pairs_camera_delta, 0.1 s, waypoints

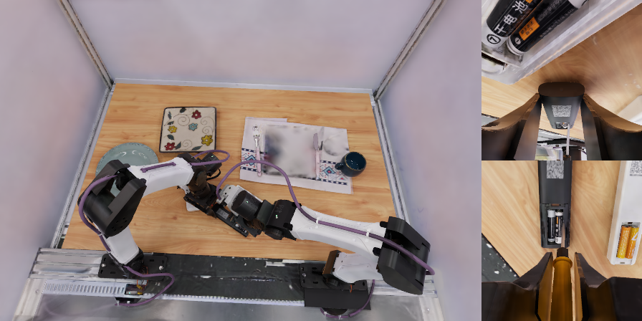R 22 192 871, -40 13 91, 55 -76 35, 17. L -83 165 956, 14 56 82, 57 -72 40, 39. Camera 937, 1 -47 -88

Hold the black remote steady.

R: position x=+6 y=+0 z=+5 rotation rx=-7.4 ry=-1.0 rz=+1.2 grip=-17 | L: position x=+0 y=+0 z=+0 rotation rx=-0.2 ry=+0.0 rz=+0.0 grip=-16
